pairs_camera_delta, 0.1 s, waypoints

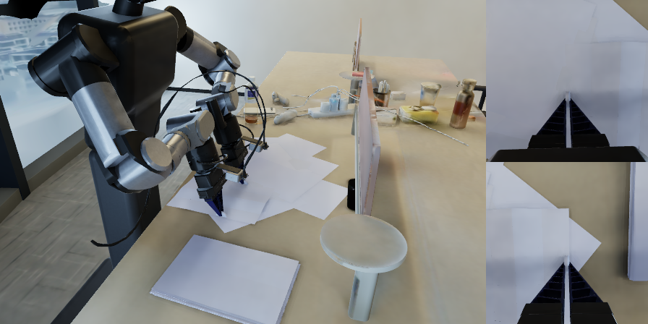R -66 152 1159, 33 88 33, -35 44 -82, 9. L 1 64 1324, 33 88 34, -34 45 -83, 8. Camera 694, 0 -88 -47

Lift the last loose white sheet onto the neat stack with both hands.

R: position x=-3 y=-1 z=+1 rotation rx=+0.2 ry=-0.2 rz=+0.2 grip=-9 | L: position x=-2 y=+1 z=-1 rotation rx=-0.2 ry=+0.0 rz=+0.4 grip=-8
